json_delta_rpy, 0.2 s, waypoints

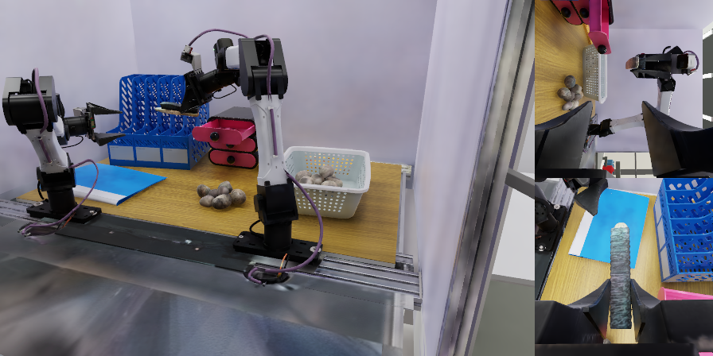R 306 86 258, -13 92 -38, 99 14 1, 24. L 220 264 212, 77 -63 0, 1 2 100, 64. Camera -763 -522 493, 89 28 -36, 31 -95 0

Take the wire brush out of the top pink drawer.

{"right": {"position": {"x": -33.9, "y": 45.8, "z": -30.3}, "rotation": {"roll": 4.4, "pitch": -2.3, "yaw": 2.0}, "grip": 0.00}, "left": {"rotation": {"roll": 0.1, "pitch": 0.0, "yaw": 0.0}}}
